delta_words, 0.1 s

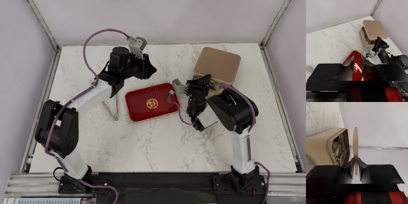R 221 843 612, 23 3 97, -3 -100 4, 13. L -26 754 600, 66 36 66, 75 -30 -59, 22. Camera 955, -2 86 50, 100 3 0

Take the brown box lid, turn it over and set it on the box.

R right 2 down 15 near 3 tipnear 1 cw 1 tipright 1 close 13 L open 1
